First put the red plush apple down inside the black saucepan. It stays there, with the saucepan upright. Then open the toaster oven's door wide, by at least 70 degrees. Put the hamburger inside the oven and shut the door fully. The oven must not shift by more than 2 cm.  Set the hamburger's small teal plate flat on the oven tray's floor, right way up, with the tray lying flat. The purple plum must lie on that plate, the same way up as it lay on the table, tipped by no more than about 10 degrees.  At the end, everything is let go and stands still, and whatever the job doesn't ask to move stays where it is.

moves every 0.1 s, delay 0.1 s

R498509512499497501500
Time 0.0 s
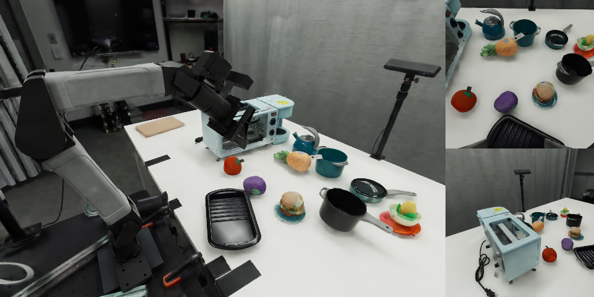C528 R509573395563567541554501416074

R496519523498494502500
R494528533497492503500
R496532528496494504500
R497541526495495505500
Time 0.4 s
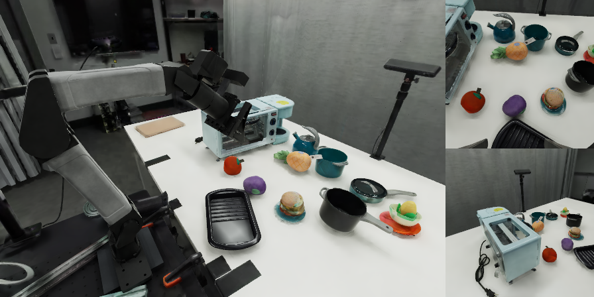C528 R507574404560565547562501421074

R496546525494495506500
R495550529493494506500
R496544523494496506500
R496544523494496506500
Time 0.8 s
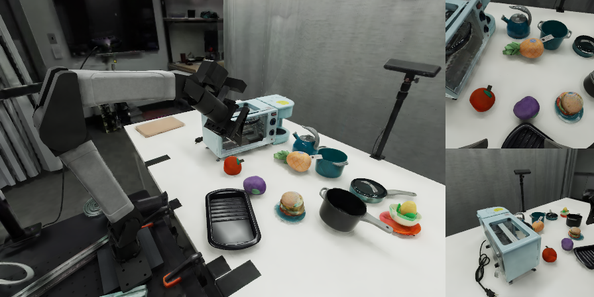C528 R505582414554568550568500427074

R496544524494496505500
R494548530494494505500
R494543523494495505500
R494543521494495505500
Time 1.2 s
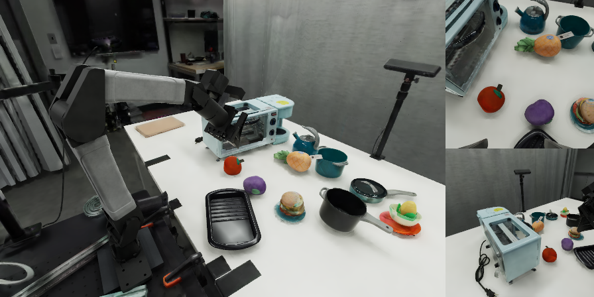C528 R504590423548570552573500432074

R494544523494495505500
R492547528493494505500
R492542524494494505500
R495534521495495504500
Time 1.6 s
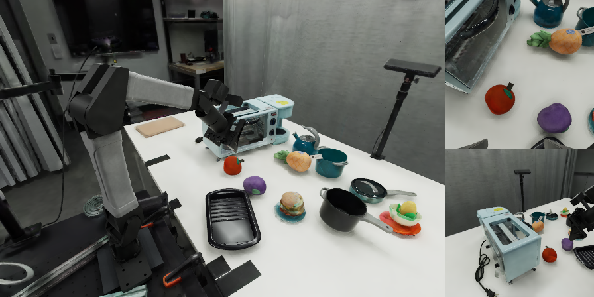C528 R501600431542575551578500437074

R498525519497496502500
R499522519498496502500
R497522518498495502500
R497521515497496502500
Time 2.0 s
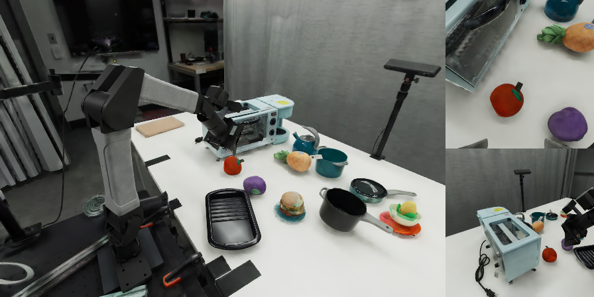C528 R501605435540576552579500439074

R498519512497496502500
R498518511497496502500
R497518510497496502500
R496519510497496502500
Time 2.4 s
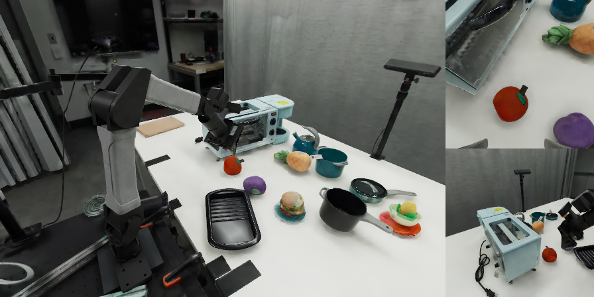C528 R501606438539576552580500440074

R495520509497496502500
R496518507497496502500
R497516505497497502500
R497514504497497502500
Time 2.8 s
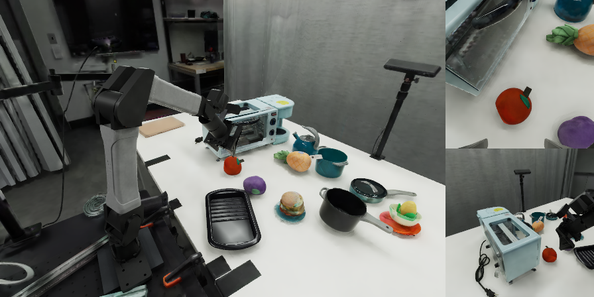C528 R500608440538576552581500441074

R497513503497497502500
R497514502497497502500
R496515502497497502500
R496514501497498502500
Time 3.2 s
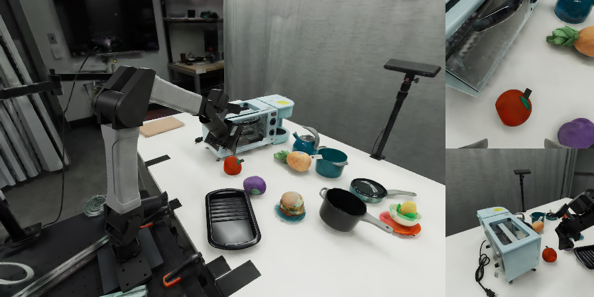C528 R501609441538577552581499442074

R496509501498498502500
R498503500
hold
hold
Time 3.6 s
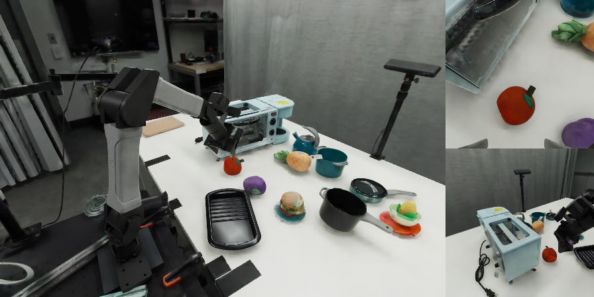C528 R500611441536578551583500444074

hold
hold
R506501499500493500500
R511502500500486500500
R513504502500480500500
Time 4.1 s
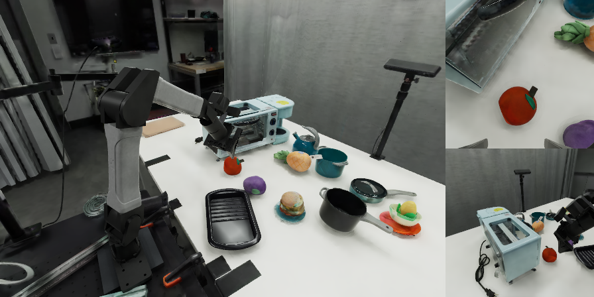C528 R500611442532578554586500449074

R514506501500477500500
R510515505506482497500
R506523510512488495500
R501522509511494496500
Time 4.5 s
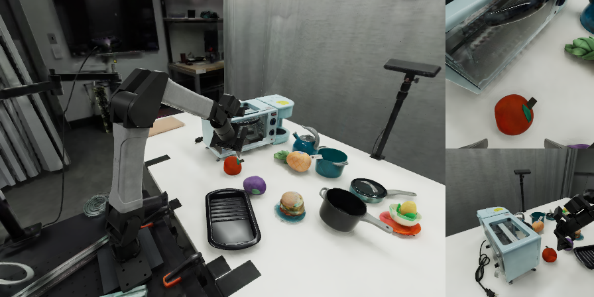C528 R505613444524574563593500464074

R502524509512497496500
R506519512514499495500
R508518512515500494500
R507515508511501496500
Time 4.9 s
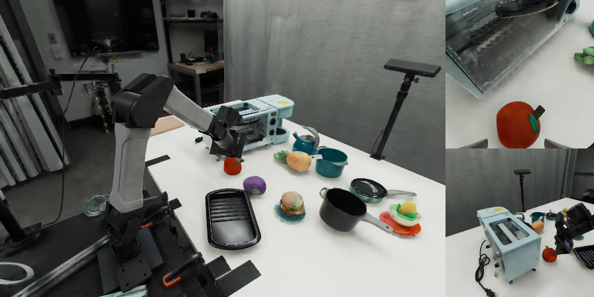C528 R505620447524565572595500468074

R505512507508501497500
R504508507506501499500
R502509505504501500500
R499512501
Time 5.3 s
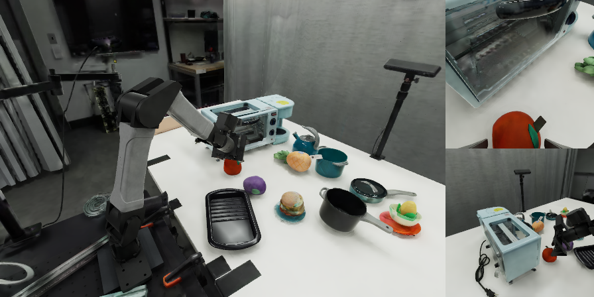C528 R507622451526559576595498469074

R498513501
R498512501500502502500
R499512503501502502500
R500510502501503502500
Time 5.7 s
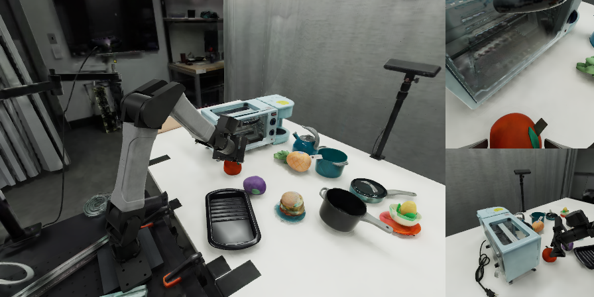C528 R507625451526560576595499469074

R500507502501503502500
R500503501501503502500
hold
hold
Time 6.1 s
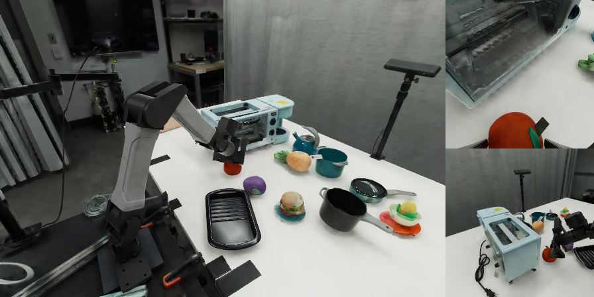C528 R507626451526560576595499468074

hold
hold
R500502500
R500502499
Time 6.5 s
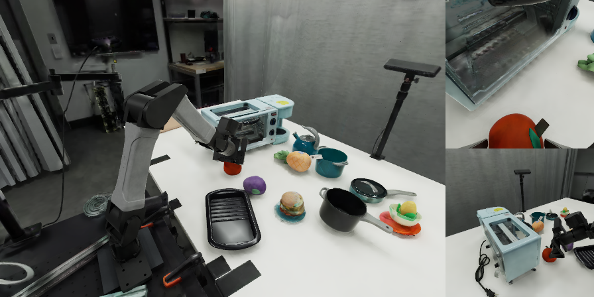C528 R507626452526559577594501467074

R500502498
R501502498
R500502498
R500502498499500499495
R500502498499500500495
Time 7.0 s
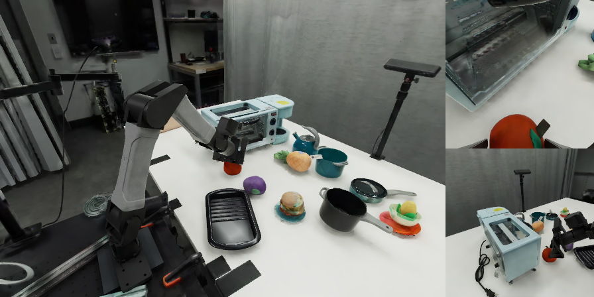C528 R507626452526559577594501467072

R500502498499500500490
R500502498499500500490
R500502498499500500490
R499502498
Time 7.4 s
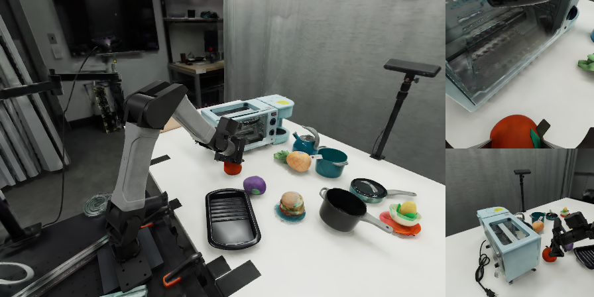C528 R507626452526559576594501467059

R499502498
R499502498
R501488497
R503474496
R510458489499503500500
R516443484499505500500
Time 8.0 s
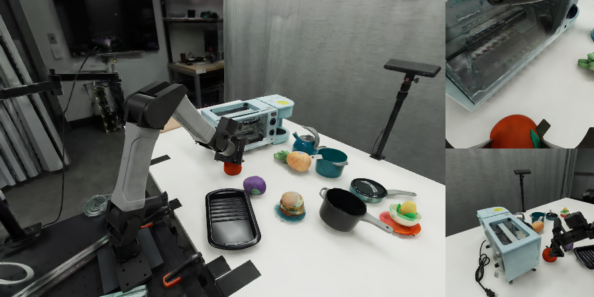C528 R507626451525561575594502467059

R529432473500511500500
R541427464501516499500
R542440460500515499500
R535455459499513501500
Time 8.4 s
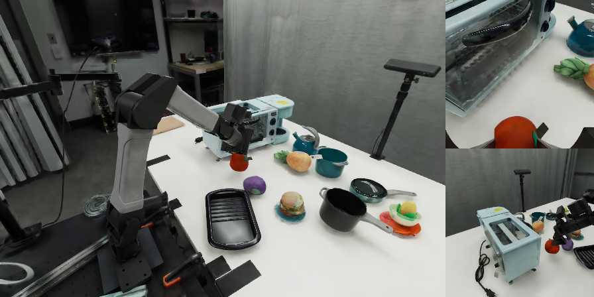C528 R518609444535559572590500456055

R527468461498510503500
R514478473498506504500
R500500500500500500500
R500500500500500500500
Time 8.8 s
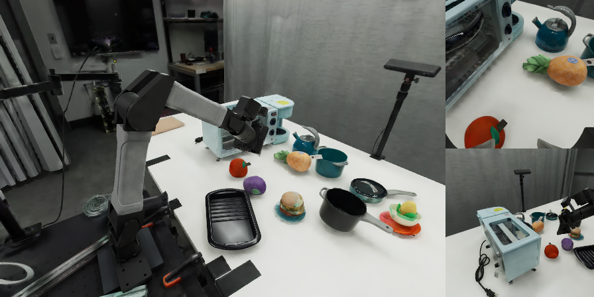C528 R527606435541562567585501447056

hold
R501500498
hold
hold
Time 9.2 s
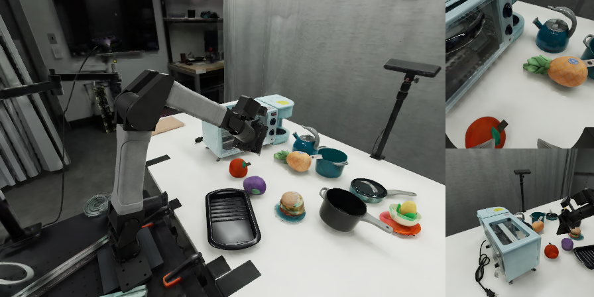C528 R526606436540562567585501448056

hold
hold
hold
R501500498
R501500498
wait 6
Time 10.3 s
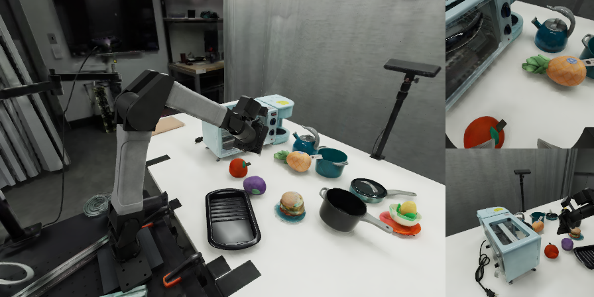C528 R526606436541562567585501448056

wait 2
R494501501498493501518
R489504502495487501518
R483506504493481502508
R478508505491477503500
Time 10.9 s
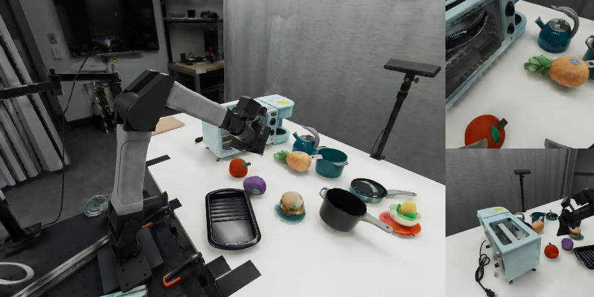C528 R524607436536564568589500454074

R478507506490475504500
R477505506490474504500
R481502505493480503500
R480503503493481504500
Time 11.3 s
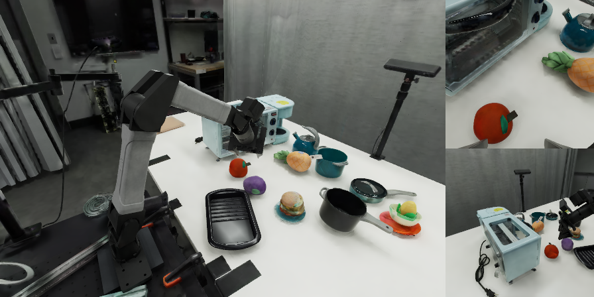C528 R521609437521569569596498472074

R480504502493483504500
R482503504493482504500
R481502504493483503500
R481502505494483503500
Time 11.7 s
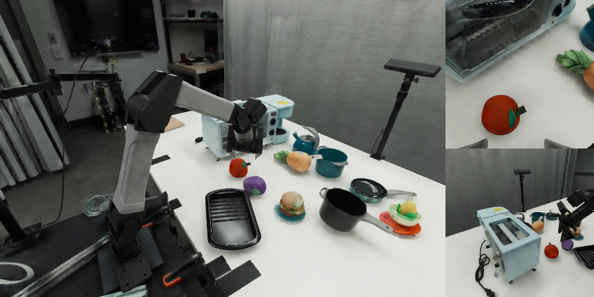C528 R518611436511574566599499484074

R480502505494483503500
R482501504495485503500
R485499504496488503500
R488497503498492503500
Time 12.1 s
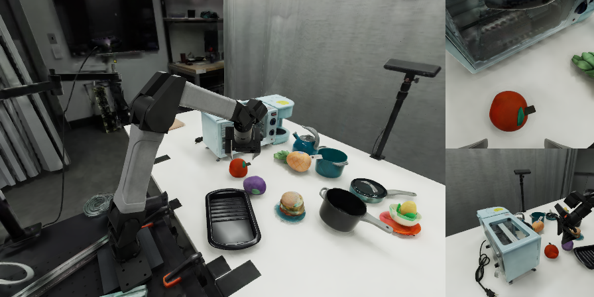C528 R515613436503577564600500496074

R491496504499494502500
R492496505499495502500
R493495506500496501500
R494495506500496501500
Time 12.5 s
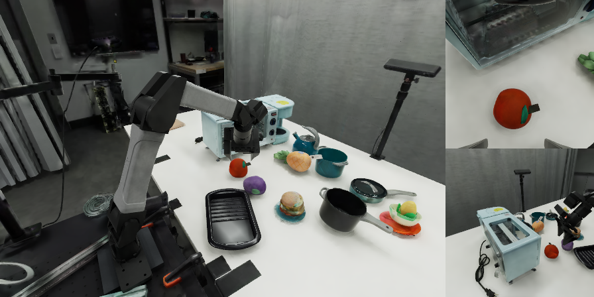C528 R514613436501578563600501498074

R494496505500497501500
R496497504
R498500501
hold
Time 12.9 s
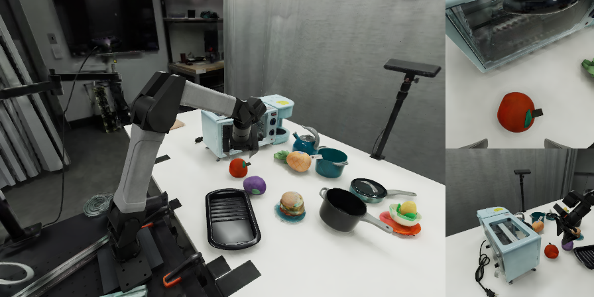C528 R513611438498578563600501501074

hold
hold
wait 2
R500507503504507499500
R499514506507513498500
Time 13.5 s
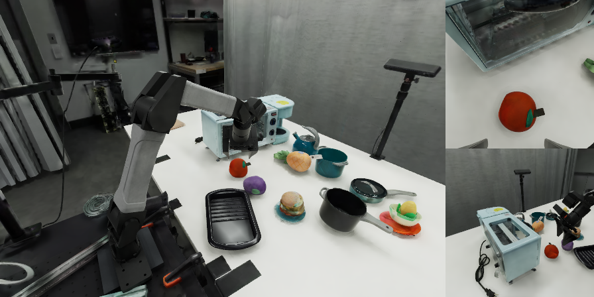C528 R513612438498578563600502501074

R499521509510519498500
R501514512513523495500
R511499519517526490500
R519489523519527486500
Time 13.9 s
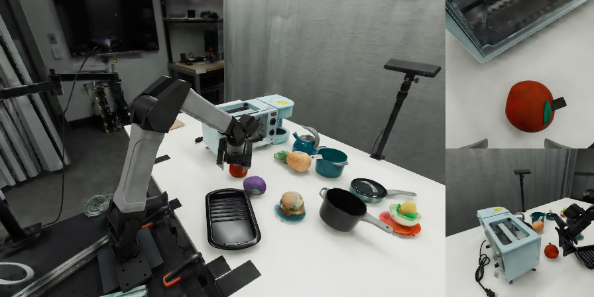C528 R506628436502577563599509485074

R523479522517522486500
R524478520515518487500
R522480517513515489500
R518482512510512491500
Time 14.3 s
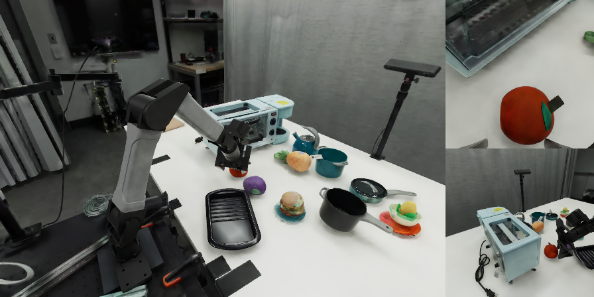C528 R509629441518570569596504471074

R513487510507509493500
R510491508505507495500
R509495506504506496500
R509498506503505496500
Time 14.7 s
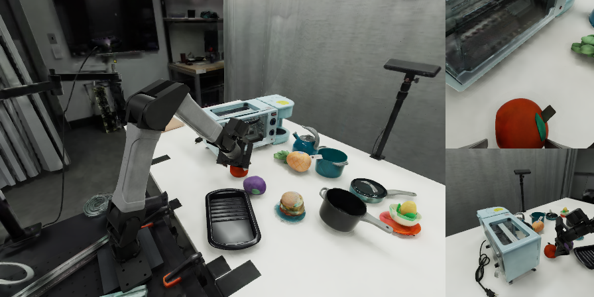C528 R510627444522567571595503468074

R509501507503505497500
R509504508503504497500
R508502507503504497500
R507499506503504497500
